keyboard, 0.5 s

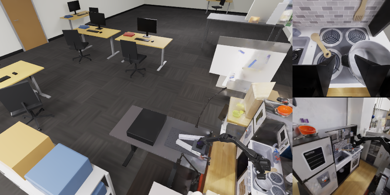R 1058 1440 663, 61 73 -31, -45 0 -89, 49. Camera 1508, 0 64 77, 100 0 0

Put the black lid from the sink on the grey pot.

> a1 r26 w1
